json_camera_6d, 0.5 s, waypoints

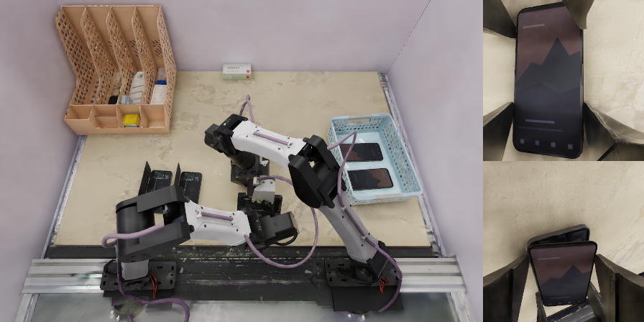R 48 64 914, 38 35 85, 92 -12 -37, 70. L 50 144 880, 4 -41 91, 100 5 -2, 70. Camera 859, 1 -48 -88
{"right": {"position": [0.048, 0.064, 0.914], "rotation": [0.028, -0.927, 0.373, 0.923, -0.119, -0.366], "gripper": 0.070}, "left": {"position": [0.050, 0.144, 0.880], "rotation": [0.037, -0.911, -0.412, 0.998, 0.051, -0.023], "gripper": 0.070}}

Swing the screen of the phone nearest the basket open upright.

{"right": {"position": [0.049, 0.065, 0.916], "rotation": [0.004, -0.934, 0.358, 0.888, -0.162, -0.430], "gripper": 0.085}, "left": {"position": [0.037, 0.168, 0.893], "rotation": [0.121, -0.942, -0.314, 0.992, 0.121, 0.018], "gripper": 0.029}}
